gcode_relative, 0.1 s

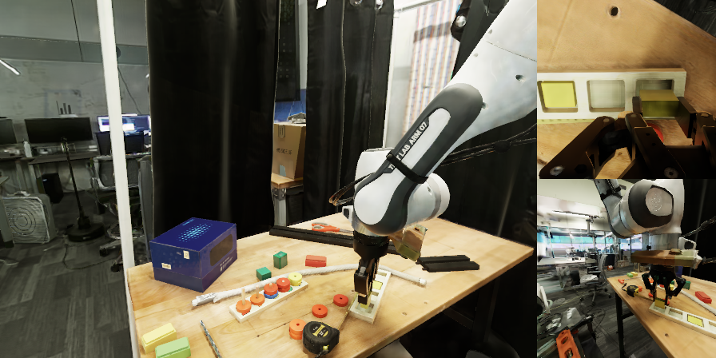R 403 -93 47, 1 0 -100, -22 97 0, 32. Camera 134 472 482, 70 -67 -25, -70 -72 -2

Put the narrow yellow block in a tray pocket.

G91 G1 X0.3 Y0.8 Z-2.5 A0.0 B0.1 C0.1 S0.1
